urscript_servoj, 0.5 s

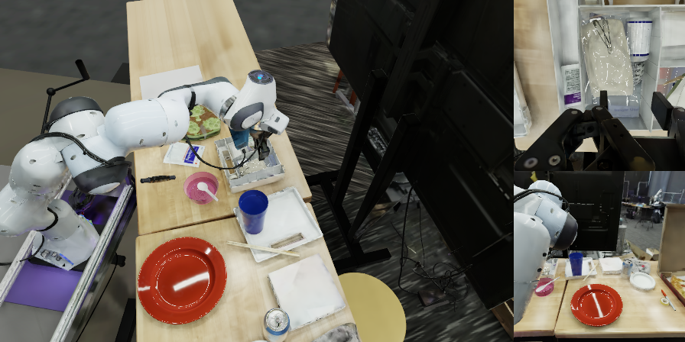R joints -10 38 52 -94 -31 117 23, 571 365 88, -1 5 -100, -44 90 5, 50. Camera 691 -419 1035, -10 59 -80, 99 16 0
servoj([-0.1793, 0.6625, 0.9142, -1.6322, -0.5387, 2.0426, 0.4046])
rq_move(110)

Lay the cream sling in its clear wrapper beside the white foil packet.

servoj([-0.1442, 0.6744, 0.8878, -1.5991, -0.5743, 2.0097, 0.3934])
rq_move(109)
